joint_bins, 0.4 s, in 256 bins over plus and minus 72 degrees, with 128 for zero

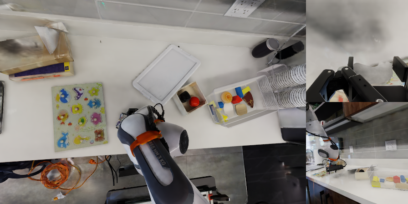R joints 11 11 10 -141 87 156 -127, 476 236 34, 22 56 -80, -92 38 1, 63. Camera 454 200 700, 16 -17 -97, -4 -99 17

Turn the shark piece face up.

128 130 128 129 129 129 126 68
